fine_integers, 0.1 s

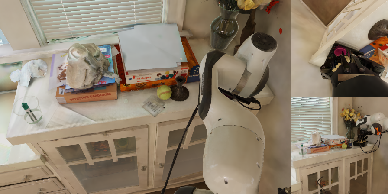R 650 -560 68, 31 -18 -93, 78 61 14, 23. Camera 236 -7 757, 57 -26 -78, -42 -91 0
64966,-56032,6823,12445,24780,-283,2341

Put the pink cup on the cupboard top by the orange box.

65160,-55990,7149,12585,24587,-342,2337
